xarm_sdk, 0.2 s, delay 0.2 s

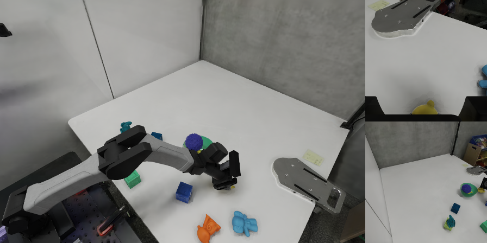R 570 -298 31, 51 -60 -61, -79 -61 -6, 36. Camera 168 -418 741, 52 50 -69, 70 -71 1
arm.set_servo_cartesian([570.4, -298.5, 30.7, -174.1, -52.3, -57.0])
arm.set_gripper_position(409)

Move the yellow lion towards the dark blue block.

arm.set_servo_cartesian([579.8, -282.1, 132.4, -169.2, -55.0, -62.1])
arm.set_gripper_position(348)
